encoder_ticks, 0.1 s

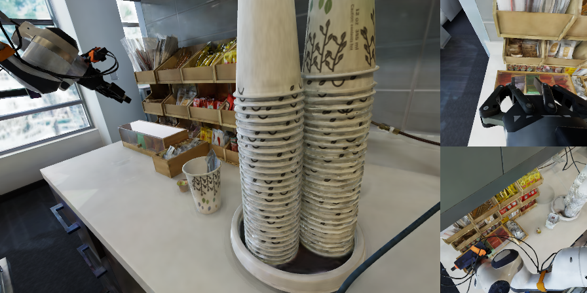R joints -9 9 46 -119 -68 149 -96, 590 361 217, 70 4 -71, 6 -100 0, 56. Camera 209 -508 331, 66 65 -38, 66 -74 -11
1941,2146,2567,692,1279,3745,956,56

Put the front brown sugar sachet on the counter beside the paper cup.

1965,2233,2557,785,1249,3701,942,56
